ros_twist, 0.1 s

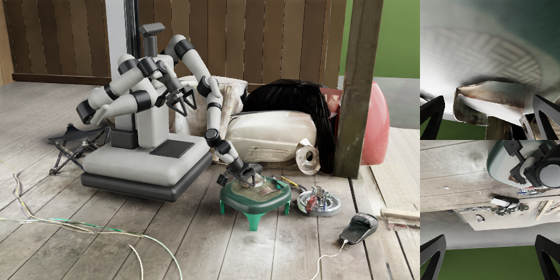R 276 -261 480, 57 0 -82, 3 100 2, 89. L 471 -98 136, 41 34 -85, -74 67 -9, 89. Camera 853 -1665 912, -31 89 -34, 94 33 0

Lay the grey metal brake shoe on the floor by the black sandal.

right_twist: {linear: {x: 0.000, y: 0.000, z: 0.000}, angular: {x: 0.00, y: 0.00, z: 0.00}}
right_gripper: {position: 0.089}
left_twist: {linear: {x: 0.005, y: -0.002, z: 0.002}, angular: {x: 0.00, y: -0.05, z: 0.00}}
left_gripper: {position: 0.050}
